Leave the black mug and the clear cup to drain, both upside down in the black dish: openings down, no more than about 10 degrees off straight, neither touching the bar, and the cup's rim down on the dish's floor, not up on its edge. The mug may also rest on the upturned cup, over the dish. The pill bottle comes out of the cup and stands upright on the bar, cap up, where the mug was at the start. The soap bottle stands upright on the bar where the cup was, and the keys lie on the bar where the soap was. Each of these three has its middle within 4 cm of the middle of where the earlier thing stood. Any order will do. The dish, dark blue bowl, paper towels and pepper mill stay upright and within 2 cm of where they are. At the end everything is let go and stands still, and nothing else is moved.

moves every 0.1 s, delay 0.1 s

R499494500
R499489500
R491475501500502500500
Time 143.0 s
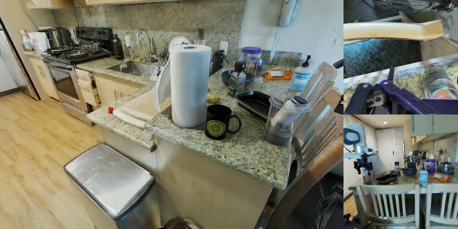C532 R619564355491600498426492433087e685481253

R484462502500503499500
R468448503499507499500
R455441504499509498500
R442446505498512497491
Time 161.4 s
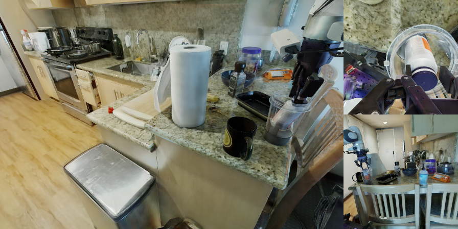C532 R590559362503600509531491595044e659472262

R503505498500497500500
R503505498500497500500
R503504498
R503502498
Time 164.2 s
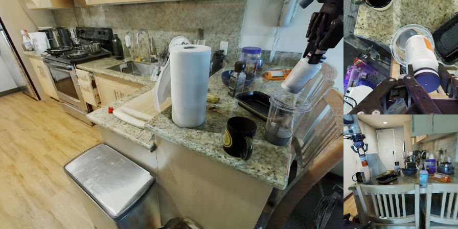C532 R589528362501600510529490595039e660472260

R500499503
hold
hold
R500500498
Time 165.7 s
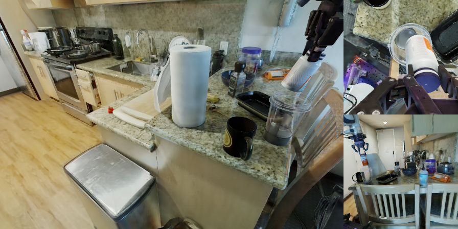C532 R589528362503600509529491595039e659472261

hold
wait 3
R495499501501495500490
R491498502501491499490
R480494504502479497490
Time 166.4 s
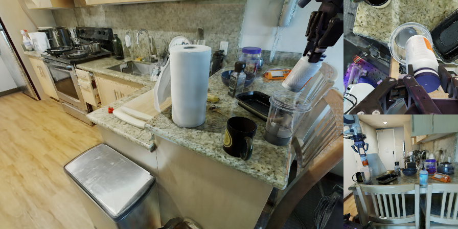C532 R589528362503600509528491596039e659472262

R470491507502469496490
R457486511503458495490
R448485515502451494490
R444489519502447493490
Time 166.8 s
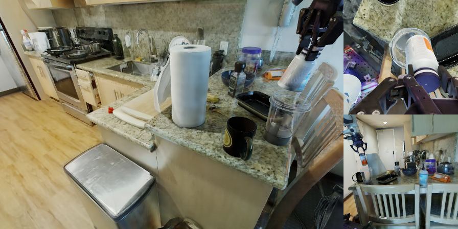C532 R581525362505599514495486599039e658471265

R444494523501445493490
R448504528501445493490
R452512532501444493490
R455523532501444494490
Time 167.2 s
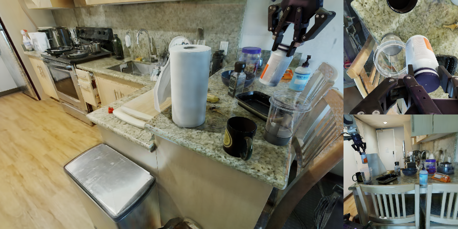C532 R568525367504598519445486582039e655469273

R457531529501444494490
R458543522502444493490
R458553516502444493490
R458565507503444492490
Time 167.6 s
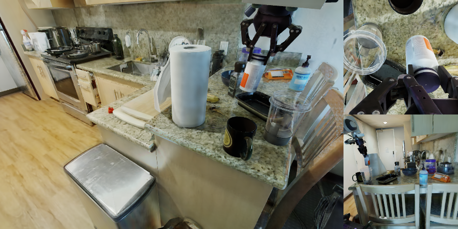C532 R557535373499598522410490542039e651468282

R458571502504445492490
R463572500504451492490
R468571499503457493490
R477561500502469495490
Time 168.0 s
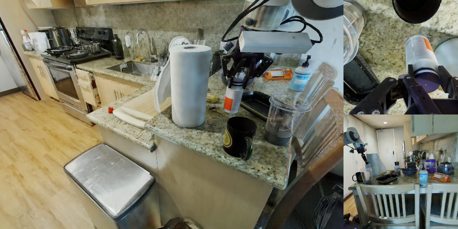C532 R547556373496597524400497495039e646468289

R483553501501478497490
R489538502501486499490
R492528502501491500490
R494517502501493500490
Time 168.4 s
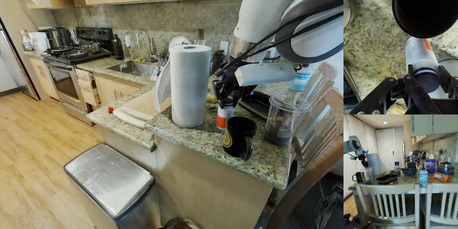C532 R544570372495597523402499480039e643469294

R494511502501495500490
R495506502501495500490
R494505502501496500490
R495504502501496501490
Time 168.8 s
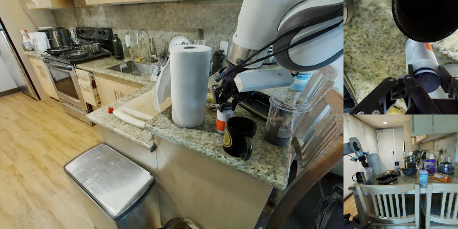C532 R544571373494597523402499479039e642469295

R494504501501496501490
R495505501501496500490
R495505501501496500490
R496504501501496500522
R497503501500497500522
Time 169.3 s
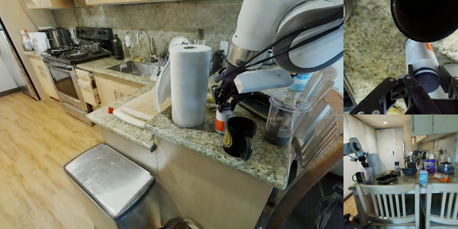C532 R543572373494597524403499477039e642469295

R499502501500499500522
R500501501500500500516
R500500500500500500508
hold
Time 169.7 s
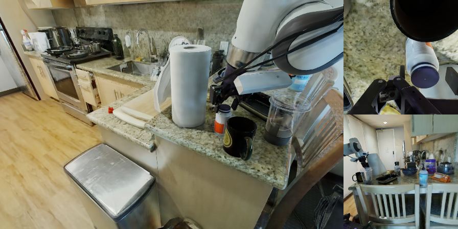C532 R543572373493597524403499476061e642469295

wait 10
R501495498
R502489496500499499500
R509479490502493494500
R515468484503487490500
R527463476506478481500
R536461470508470475500
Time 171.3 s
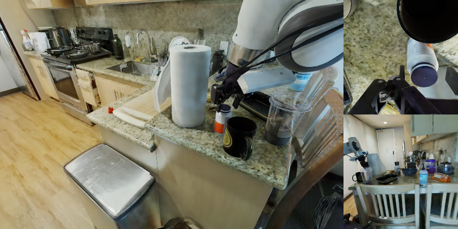C532 R544569371496597525405505468061e643469293

R542464466510465471500
R545468465511462468500
R548476465510460466500
R549483466510460465500
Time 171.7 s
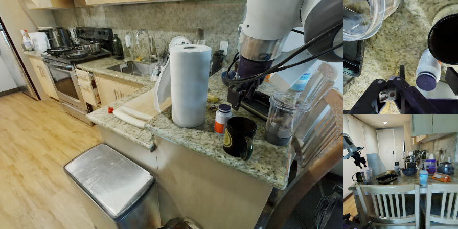C532 R553560362512593536428533439061e649468285

R547492468509460464510
R544498471508461463510
R542502472507462462515
R540504473507462461507
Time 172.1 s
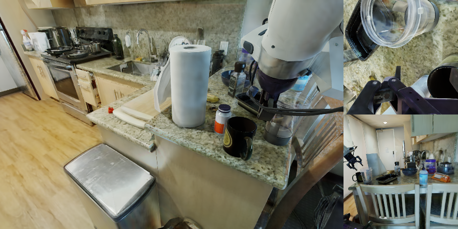C532 R565559352526581553481558421073e655468277

R538506475507463461512
R536506477507463460506
R533509482507465459508
R529511487507466458500
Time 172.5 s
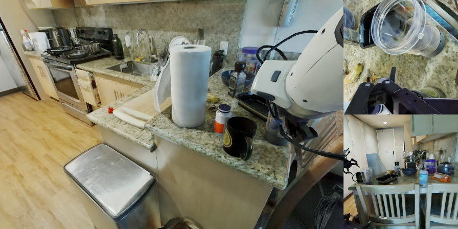C532 R573564344531566569536559428085e658469273

R524516493507468456500
R520519497507470455500
R516523499507471455500
R513526499507472455500
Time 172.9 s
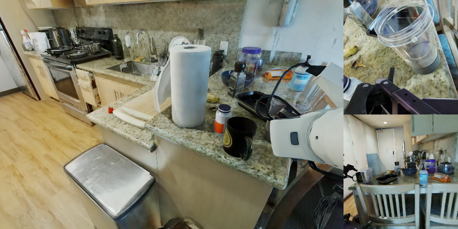C532 R579570342529547583579537451087e656469273

R511525504506476460500
R510523508506480465500
R509518516504487476500
R508513521504492484500
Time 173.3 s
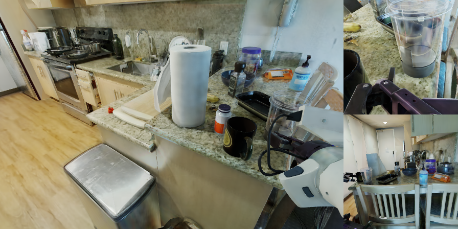C532 R582579343523533592596506474087e649468277

R506507521503496492500
R505503520502499496500
R504500514
R502498509
